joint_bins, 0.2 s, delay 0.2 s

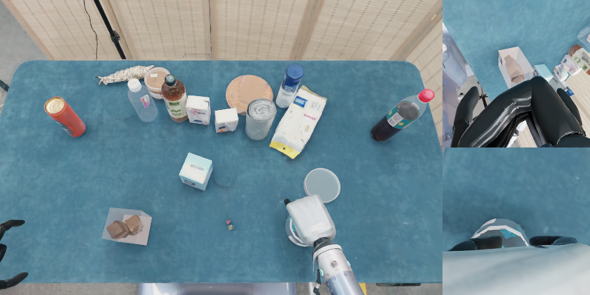R joints 38 -80 3 -119 -44 74 -65, 343 -193 83, 0 17 -99, 92 38 6, 33, tips -11 97 113, -24 125 139, -27 79 86, -39 82 70, -56 79 65. L joints 51 -110 -97 -101 37 -45 85, 243 406 205, 37 -54 -76, 91 5 41, 98, tips 14 74 134, 26 160 137, 30 80 88, 41 83 68, 58 79 64. Camera 235 -11 846, 36 2 -93, 4 -100 0

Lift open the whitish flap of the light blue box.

138 114 128 132 128 137 110 113 128 128 128 128 128 128 128 128 128 128 128 128 128 128 128 128 128 128 128 128 128 128 254 128 128 128 128 128 128 128 128 128 128 128 128 128 128 128
